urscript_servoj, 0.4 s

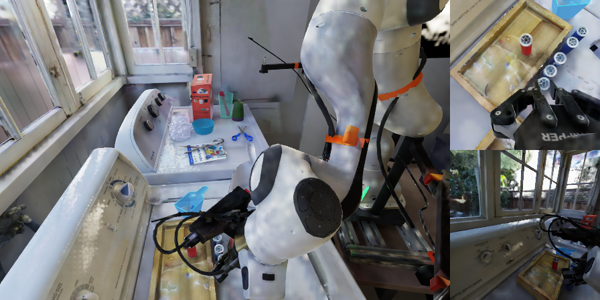R joints 25 23 26 -121 -55 131 -55, 430 383 53, 38 -27 -88, -56 -83 1, 24. Camera 385 679 558, 12 -83 -54, -99 -15 0
servoj([0.4371, 0.4063, 0.4508, -2.1142, -0.9618, 2.2928, -0.9682])
rq_move(185)

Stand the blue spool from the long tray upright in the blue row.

servoj([0.4331, 0.3955, 0.4576, -2.1235, -0.9617, 2.2926, -0.9606])
rq_move(255)
